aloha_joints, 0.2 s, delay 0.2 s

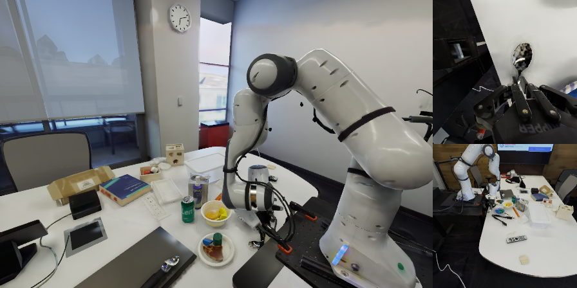R joints 13 47 3 -145 77 184 44, 263 -10 17, -19 -6 -98, 95 -28 -16, 15. Camera -1 556 657, 68 -65 -34, -68 -73 4
[0.228, 0.828, 0.059, -2.535, 1.351, 3.203, 0.760, 0.17]

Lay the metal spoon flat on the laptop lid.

[0.214, 0.874, 0.067, -2.491, 1.401, 3.205, 0.707, 0.00]
